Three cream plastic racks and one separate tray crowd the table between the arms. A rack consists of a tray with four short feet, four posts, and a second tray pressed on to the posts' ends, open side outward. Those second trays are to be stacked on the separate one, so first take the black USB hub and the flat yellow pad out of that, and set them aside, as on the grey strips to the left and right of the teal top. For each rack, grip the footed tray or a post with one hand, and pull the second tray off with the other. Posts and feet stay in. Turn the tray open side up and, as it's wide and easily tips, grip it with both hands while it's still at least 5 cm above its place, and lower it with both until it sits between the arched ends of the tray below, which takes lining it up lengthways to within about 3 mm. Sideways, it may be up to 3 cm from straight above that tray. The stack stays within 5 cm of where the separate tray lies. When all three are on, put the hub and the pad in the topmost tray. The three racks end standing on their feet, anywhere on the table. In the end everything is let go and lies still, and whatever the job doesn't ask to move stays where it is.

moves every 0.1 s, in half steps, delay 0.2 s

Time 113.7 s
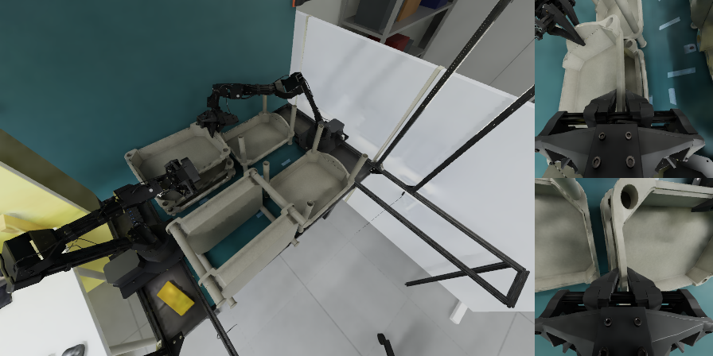C556 R434668419476594477430466437009 L423673369525563573553554435015

R502520493506502494492 L500534494
R501520496 L498530494
R501520496 L499528496
R499522498 L499526496
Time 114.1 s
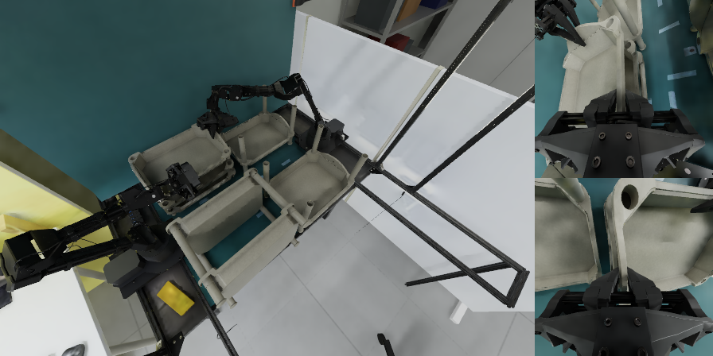C556 R435669419479596480429471436009 L424677369528559575555555436015

R501524497 L499528496
R503526495 L501530496
R504526494 L501530496
R503522497 L500524494
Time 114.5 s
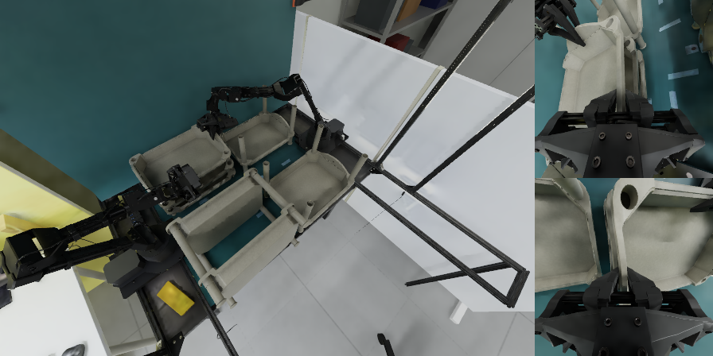C556 R434671419478596480429471436009 L424679369528559576555555437015

R504516494 L500516494
R505512496 L501512496
R506512494 L500512494
R506512494 L500514494
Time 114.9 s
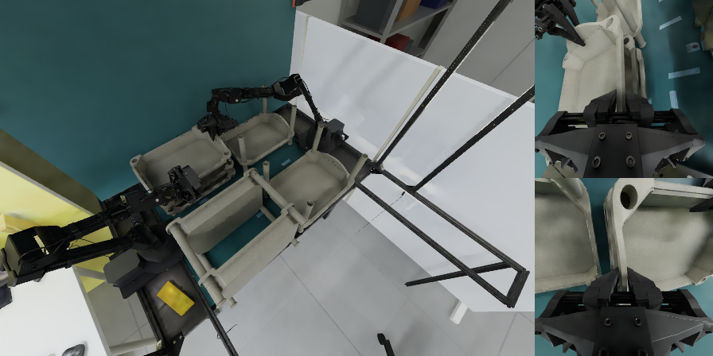C556 R434673419478596481429471436009 L424681370528559576555555437015

R506512494 L500512494
R506510498 L501510496
R504508499 L501508497
R504506499
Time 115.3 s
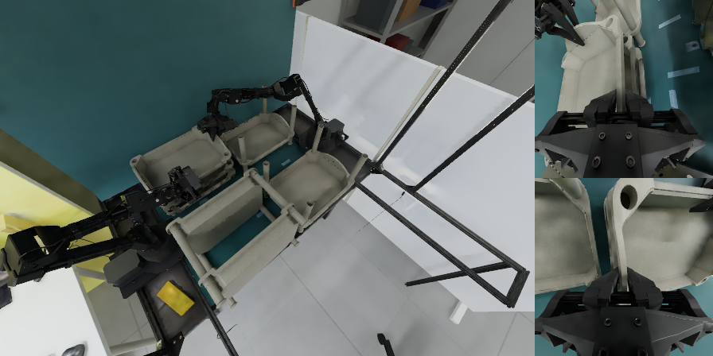C556 R434673418478596480429471436009 L423682369528559575554555437015

R503504501
hold
hold
hold
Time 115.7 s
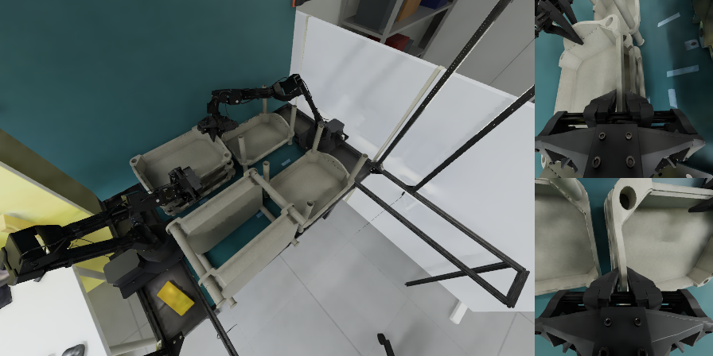C556 R434674418479596481428471436009 L423683369528560575554555436015

hold
hold
R503500501500498500529 L502498499500500500524
R502500499500498500529 L502498499500500500524
R503500501502498499522 L501496502502500499519
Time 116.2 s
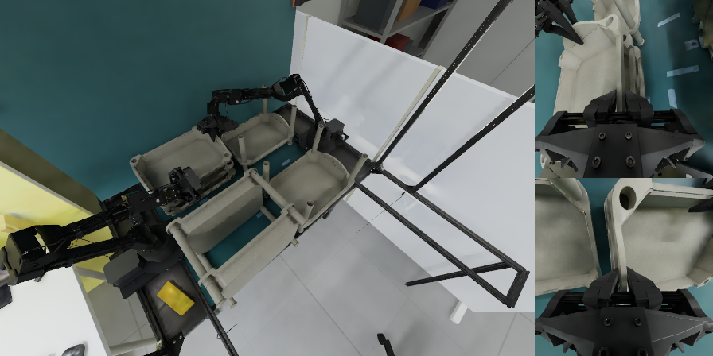C556 R434674418479596480428471437012 L424683369528560575554554436016

L497496503
L497496503
L498496501
L496498501
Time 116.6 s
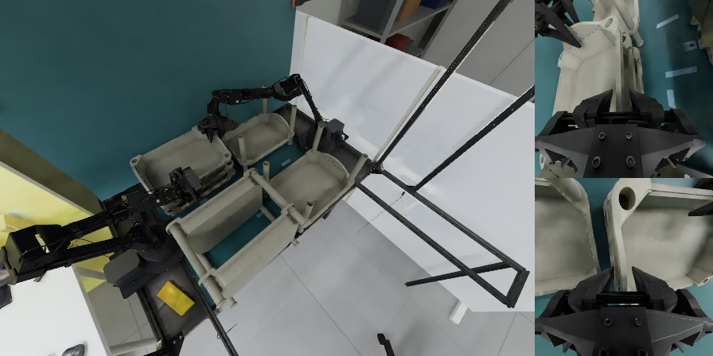C556 R434674418479596480428471437036 L424683369529560575555554436037

R503480503 L491484484
R506460506 L484468465
R509434508498502501500 L483458449497498497500
R513418506494506500500 L486454439492498496500
R520422498487518492500 L503450451485498492500
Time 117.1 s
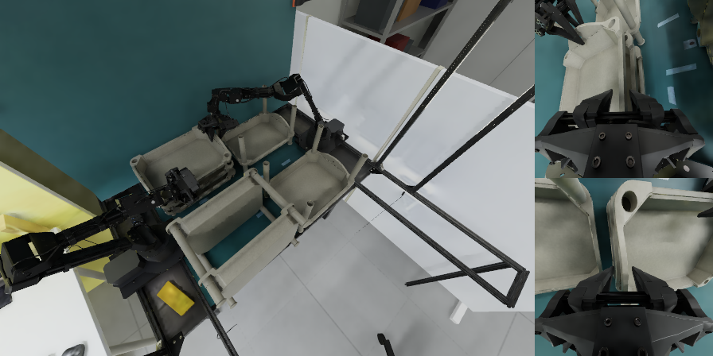C556 R436671418481596481428473436036 L421679365527560575554555437037

R525430487480526485500 L519446462478498490500
R530446475477530480500 L530444469475498487500
R531454467474530479500 L534440470474498485500
R529464459474528479500 L538440469474500485500
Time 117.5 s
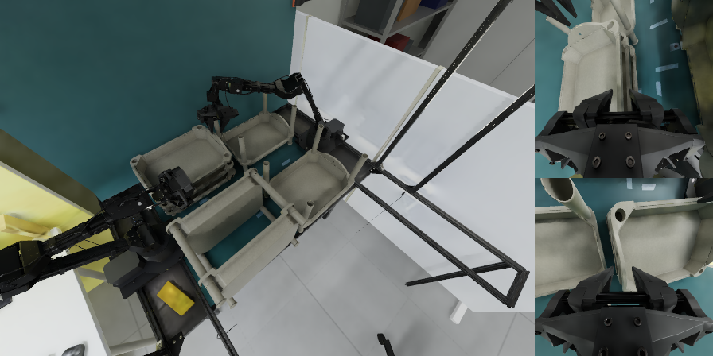C556 R440659418484596476419473447036 L421672357528566569557546432037

R527470453476528478500 L538440469472500486500
R527474447476528478500 L539440466472502486500
R526480443475528476500 L539440464472502486500
R525484435475526476500 L541438464472504484500
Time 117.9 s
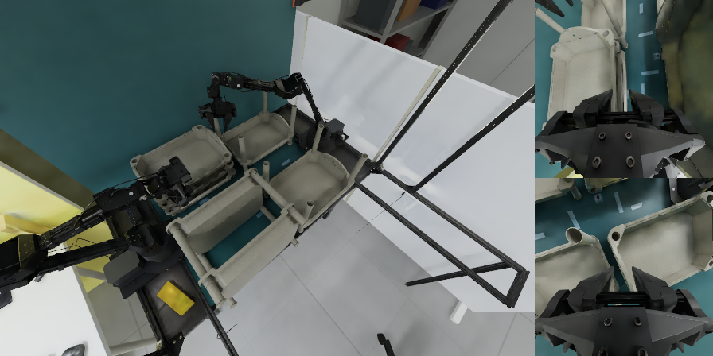C556 R445654412492593465407480468036 L427664351533574558562529427037

R526484432475526475500 L540440462472504484500
R524486431477524474500 L540440462472504484500
R524490433476524472500 L542440461472504484500
R522490432476524472500 L541442459472504484500
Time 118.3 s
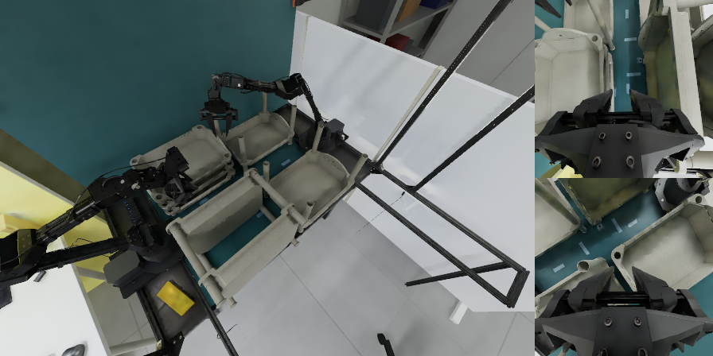C556 R449651401498588452401493491036 L433653343541581542563508423037

R522494432476526472500 L541444459472504484500
R519496431476526472505 L544448456470506485505
R519492429476526472505 L548452453469506483505
R519488429476524472500 L549456450469508483500
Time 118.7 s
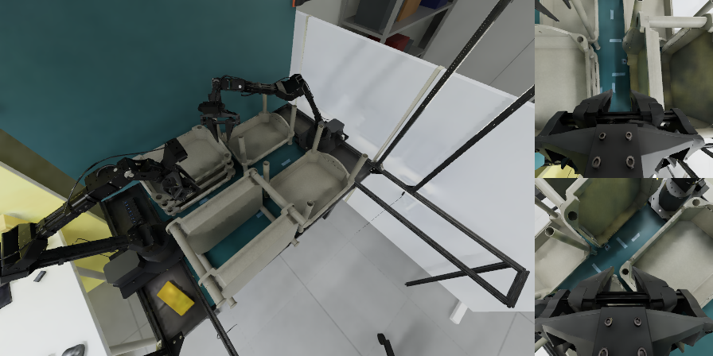C556 R453650392503582442401508506037 L439646337548583529562492422038

R519486429476524472500 L548462448469508483500
R517488429476524472500 L550466448467508483500
R515486430475526470500 L551470445468508485500
R515486430475526470500 L555474444468510485500
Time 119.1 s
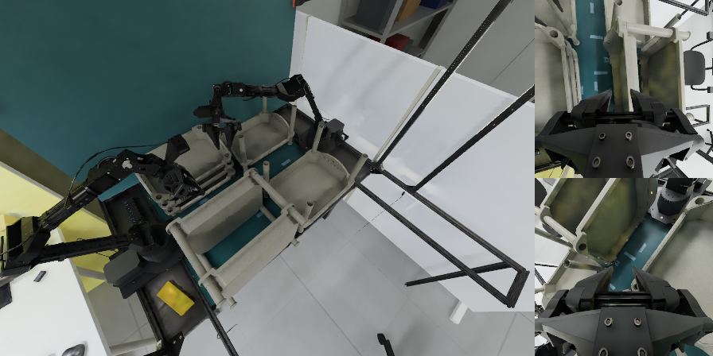C556 R455649381506573432406527521041 L446640329556582511558471424041

R515484430476526472500 L555476442467510483500
R515486430476526472500 L555480442467510483500
R514484428476524472500 L557480441467508481500
R511484431475524470500 L558486441467508481500
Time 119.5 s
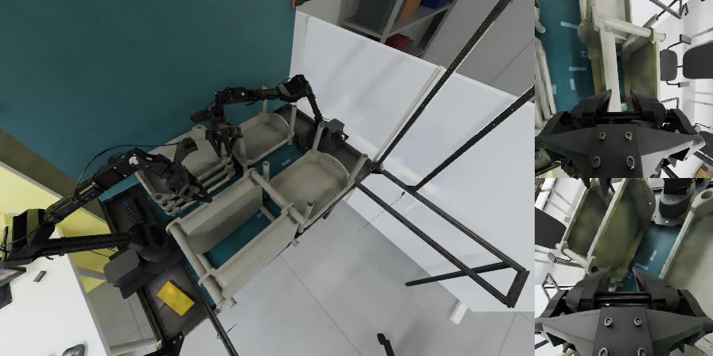C556 R458648369505561421419549533041 L456638319563577491552450431041

R511486431475526470500 L556492440467508483500
R509488432477526470500 L554504440465508484500
R509486432478526471500 L554510440465508484500
R511492431478526471500 L553518443465508484500
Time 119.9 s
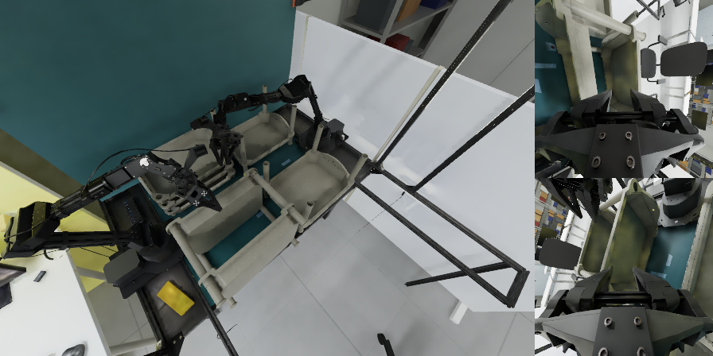C556 R459647359502551414434565537041 L464636311569569476545434439041

R509496432478526471500 L553524443465508484500
R507498437479524473500 L546530449468506485500
R507502445482520477500 L538530456473504488500
R506504454485518480500 L531524465478502490500
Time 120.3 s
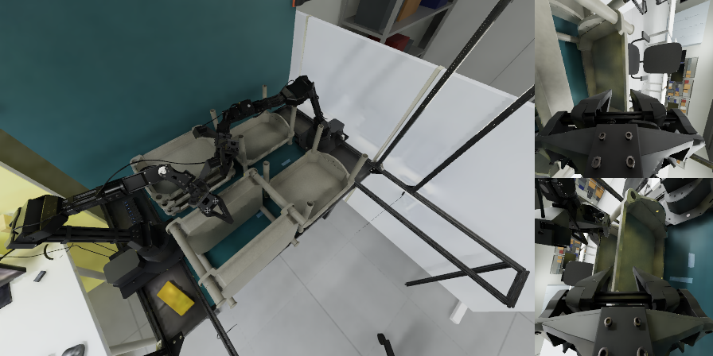C556 R460646348496541409454580539041 L473641302573556461537420453041

R503502470490512489500 L518512477487502492500
R502502474494506494500 L517508480492502494500
R500502475 L517506482497502497500
R499506473 L518506479
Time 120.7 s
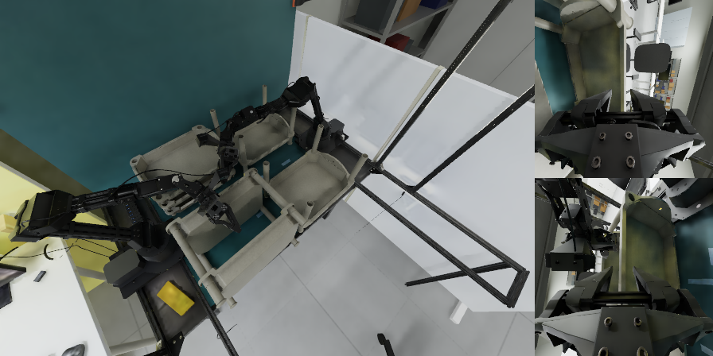C556 R461647341491535407466587537041 L478645297575548455534413463041

R499510473 L515504480499504496500
R498512473499500498500 L513502483
R496512474 L512502486
R494512475497502499500 L511504484
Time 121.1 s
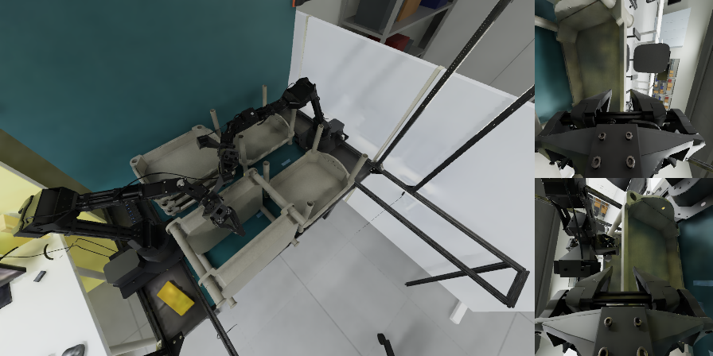C556 R461647338490535407467587536041 L481647295575547454533413464041

R494512477 L512502486499502496500
R496510480 L506498487
R496506487 L501496491
R496506489 L499496492
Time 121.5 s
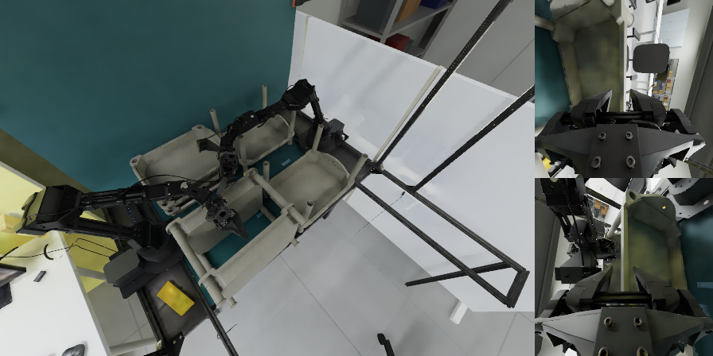C556 R461648336489534407468588536041 L483648294575547454533412465041

R497506490 L499494492
R497506490 L500494494
R497506490 L500494494
R499504492 L499496496
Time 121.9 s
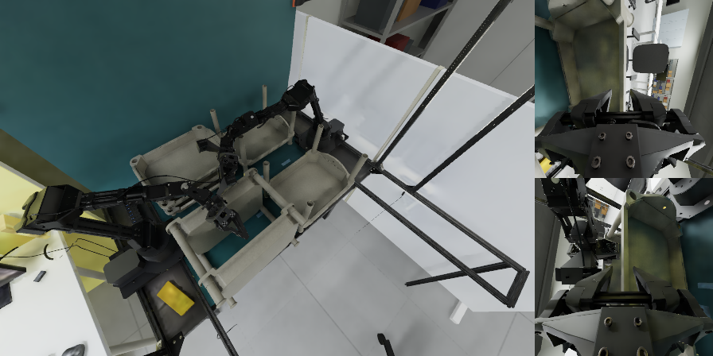C556 R461649336489534407468588536041 L483648293575546454533412465041

R500502494 L499496498
R499500498
hold
hold
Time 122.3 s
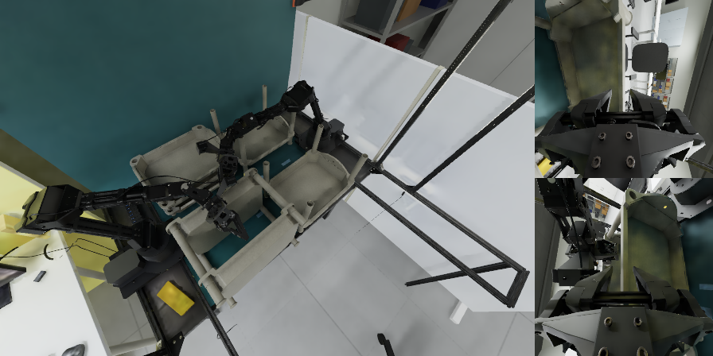C556 R461649334490534406469588535041 L483648293575546453532412465041

R497508484 L514506491
R496514468 L526514483
R497512472 L522514484
R501508470 L523512486
R498508473 L527512491
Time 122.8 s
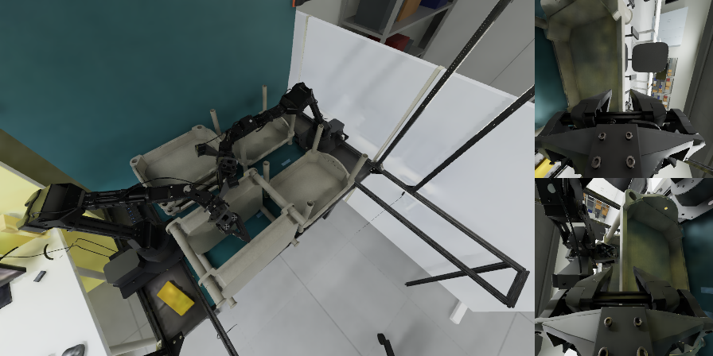C556 R460651331489534406468588535041 L485649291575546453531412465041

R494510475 L526510489
R496506482 L520504491
R498504486 L519500494
R498502486 L519500494
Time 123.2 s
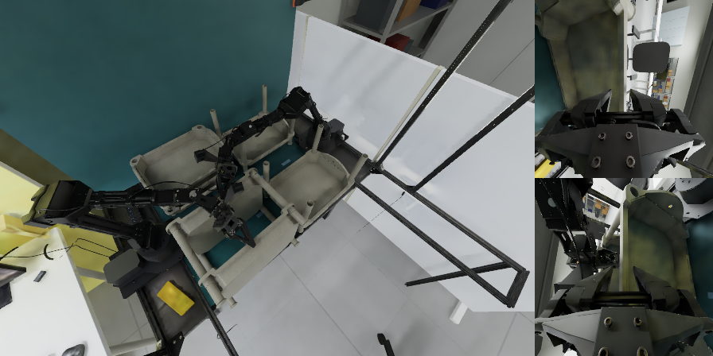C556 R460653326490534406468588535041 L488652288575546453532412465041

R497504484 L519500494
R499504484 L519500494
R499504484 L520500496
R501502489 L516496497
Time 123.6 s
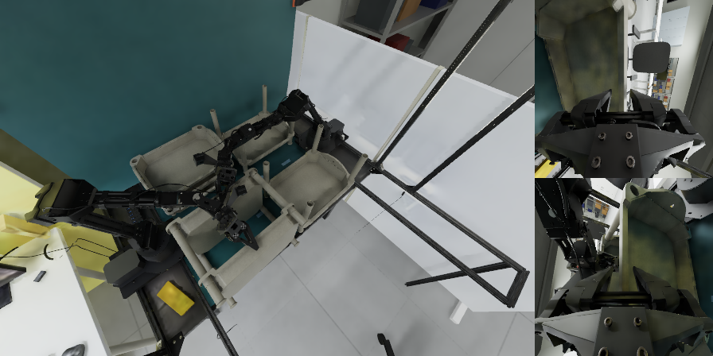C556 R459654324490534406468588535041 L491654287575546453532412465041

R500500494500500500491 L510494499499500498491
R501498497500500500491 L507492502499500498491
R501500497502500499494 L507494502499500498494
L505492503
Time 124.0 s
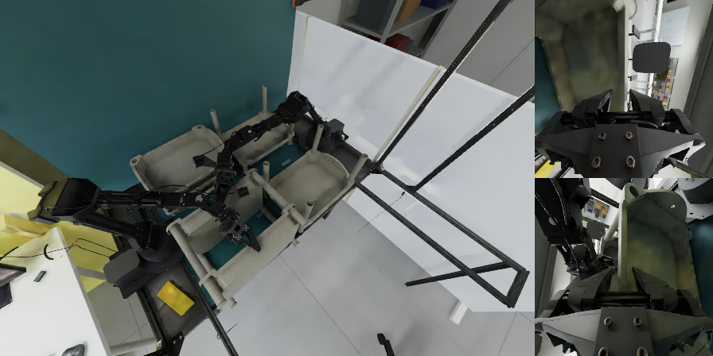C556 R459654323489534406468588535033 L492654286575546452532412465034

R504498499 L505492503
L505496503
R502498499500500500468 L503498503502500499468
R504498499500500500468 L501498502502500499468
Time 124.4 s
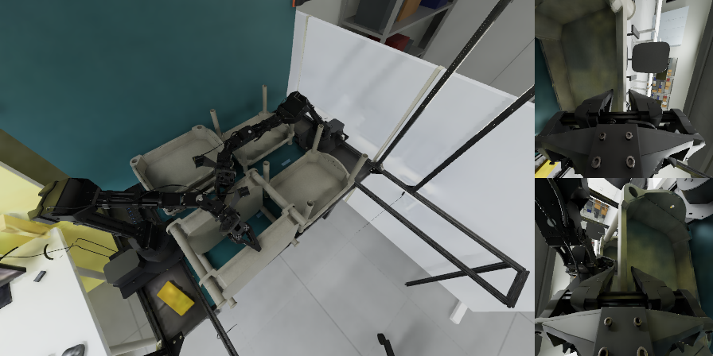C556 R459654323489534407468588536032 L492654286575546452532412465033

R504498499500500500482 L501500502500500500481
R502498499500500500490 L500500500500500500487
R502498499500500500490 L500500500500500500487
R504498499500500500490 L500500500500500500487
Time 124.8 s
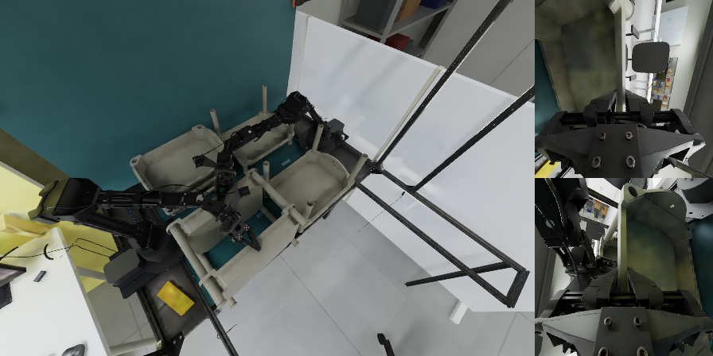C556 R459654323489534407469588536011 L493653286575546452531412465015

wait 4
R502482499497500499490 L500482500505500503490
R502466499495500497490 L501468502509500508490
R501450502 L502450499508500506490
R499436503496498499490 L504436499507500502490
R494442508 L504444494
R492452509 L506454492
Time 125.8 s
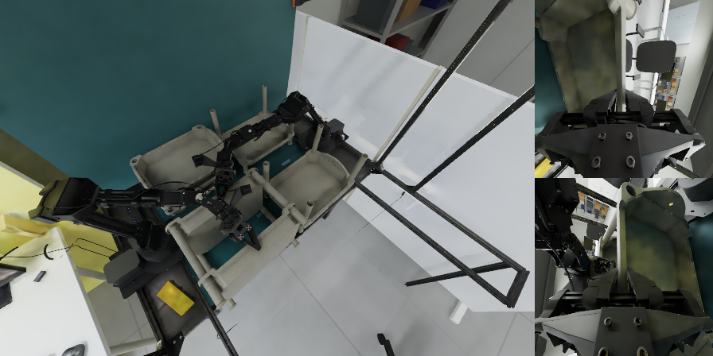C556 R459651322490534407471589535011 L493651286572552454536415461015

R487468513 L504470488500500494490
R482476516497502503490 L504478486498500492490
R480482517 L504482486496500493490
R480482515497502505490 L501482485496502495490
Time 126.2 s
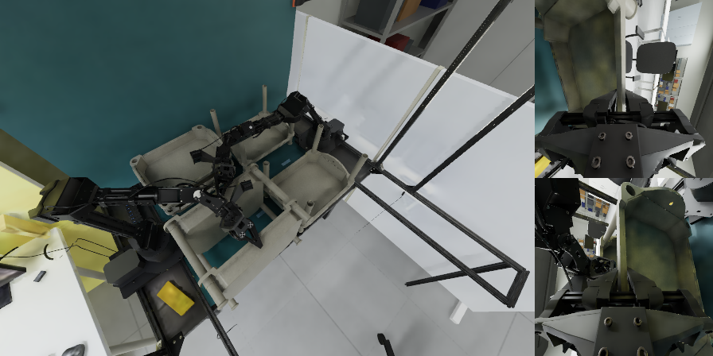C556 R460646322492534406471589535011 L494646287572553455537416460015

R478482518500502506490 L500486487496502495490
R476484516500504506490 L500488487496502495490
R476488516499504504490 L500488487496502495490
R477490518499504504490 L499490490
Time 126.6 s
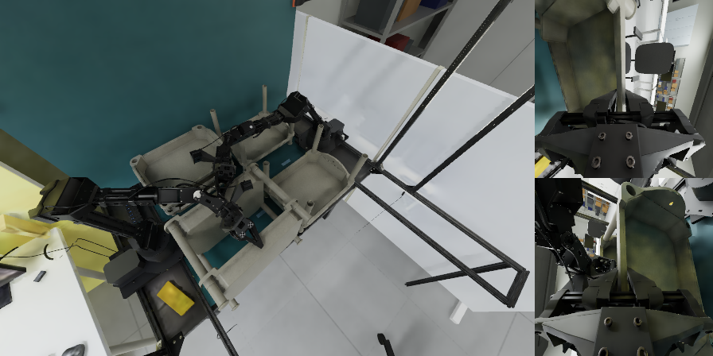C556 R461646322492534406471589535011 L495645286573551455535415461015

R475490519499504504490 L497492490
R477496518 L497494490
R477498518 L497496490
R478502518 L497498490
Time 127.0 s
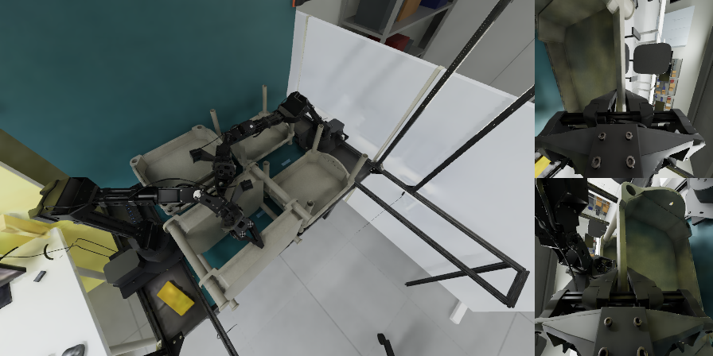C556 R461644322492534406469589534011 L495644286574550455534414462015

R480502515 L498498492
R482502514 L498500494
R489504510
R501506497 L501498508
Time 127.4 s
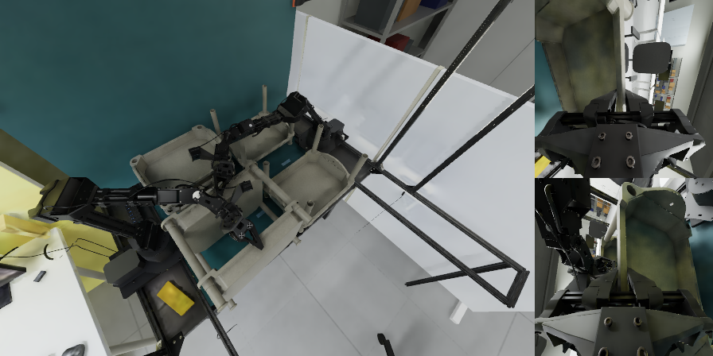C556 R459643323491533406469589534011 L495644284574549454533414462015

R524500477 L503504516
R544498460499490498490 L502504514
R543496463499492498490 L502504514
R526498477499494496490 L501504510
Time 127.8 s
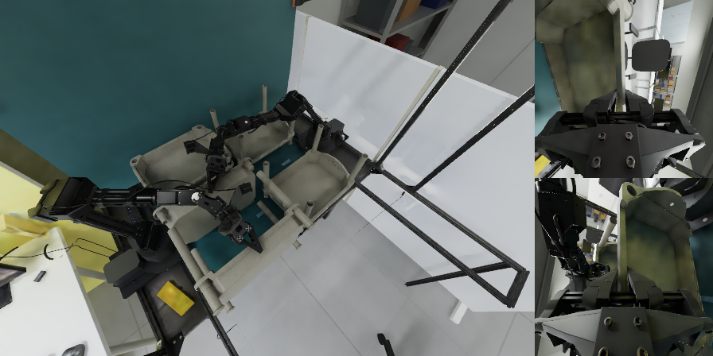C556 R453644328486535407469587537011 L494643283573549452532413462015

R507496496 L502502506
R496496506
R495496504
R497496503
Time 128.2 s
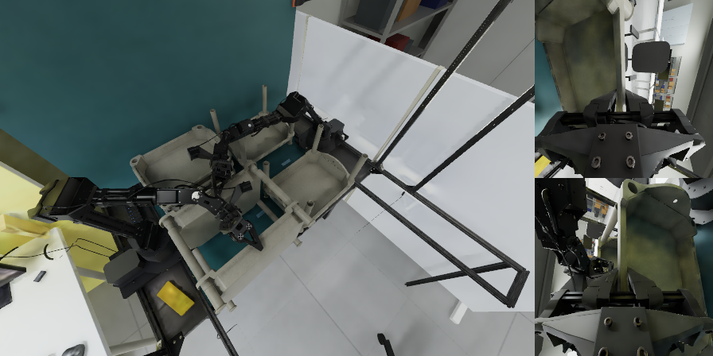C556 R458645324490535407469588536011 L494643284574549453533414462015

R499496503
R499498503
R497498503
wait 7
R491478518499496503490 L510488480
R481460533497490503490 L524476463501498504490
R486452553493480504490 L529466442504500507490
R491456568491472505490 L529458429509502508490
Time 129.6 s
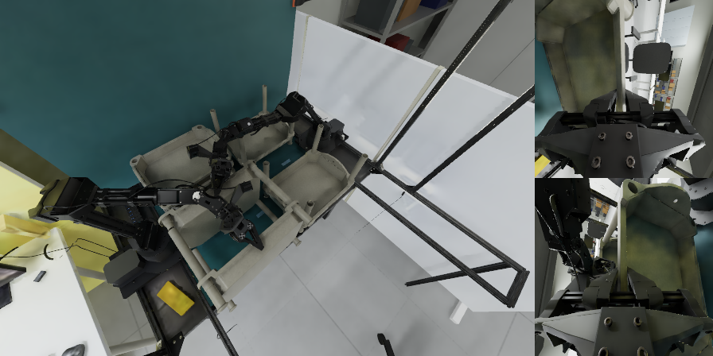C556 R457640326493533406467588533010 L496643283573551455537415463015

R495472554493478504490 L521468449508502506490
R507468548494482506490 L517470455512500504490
R523460543495480510490 L517470455513498506490
R530454539495480510490 L515470451514500504490
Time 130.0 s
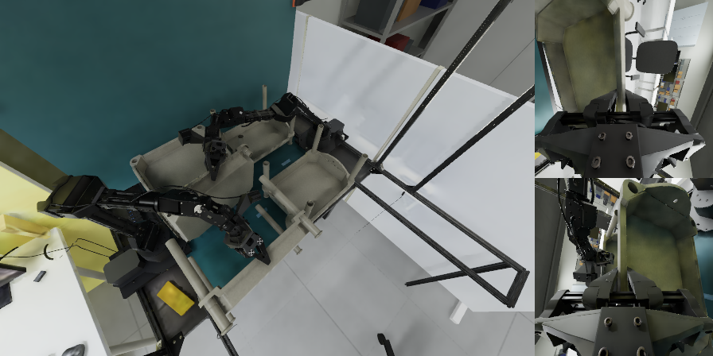C556 R455634337504529404461588525010 L500640274570558458543419460015

R533432531494486515490 L513472449514502504490
R537416528494492519490 L511476456516500505490
R542400526492492526490 L510478459516498505490
R537414517492494521490 L506480468513500502490
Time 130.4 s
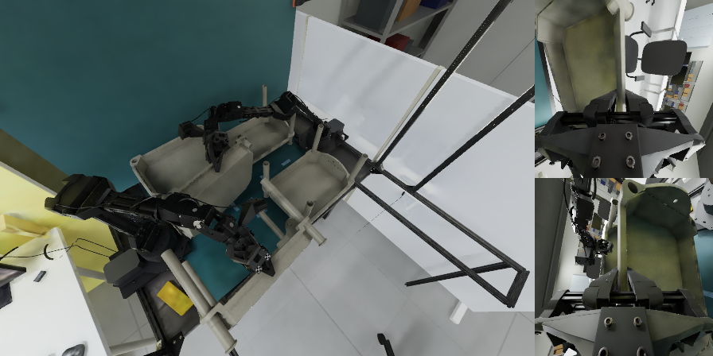C556 R459630341511528405455587521010 L502638267567564462548424456015

R536422507497500522490 L505486475513498502490
R536420501499506523490 L505490482514496504490
R543408496499508530490 L504492480518496505490
R542424493499504521490 L503488482513498500490
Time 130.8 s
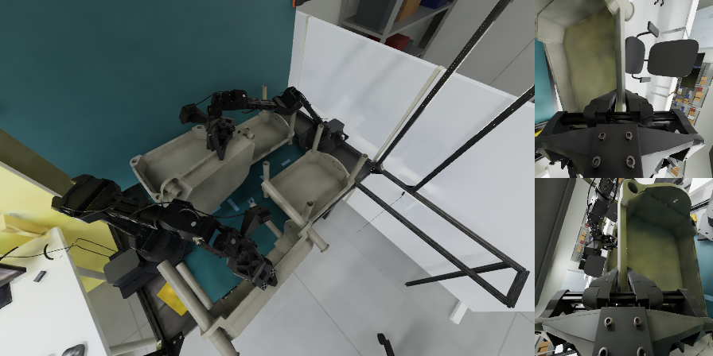C556 R463618344510528404445582518010 L503637262564570469552431451015

R544428492504508526490 L502494487515498501490
R544432492511514532490 L503498489518496505490
R530442503517518539490 L501506491523496507490
R516458511519518540490 L499508492523496507490
